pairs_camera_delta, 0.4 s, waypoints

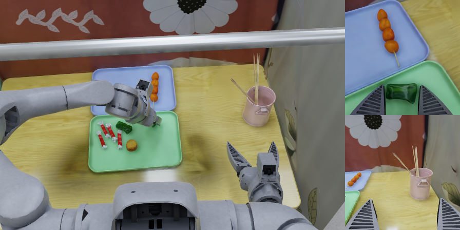R 227 90 1156, -1 -54 84, 100 0 2, 119. L -79 15 1371, 16 16 97, 94 28 -20, 63. Camera 1149, 0 -58 -81

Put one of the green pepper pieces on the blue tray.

R: grip=-1 | L: position x=+0 y=+0 z=+2 rotation rx=+0.2 ry=-0.1 rz=+0.1 grip=-6
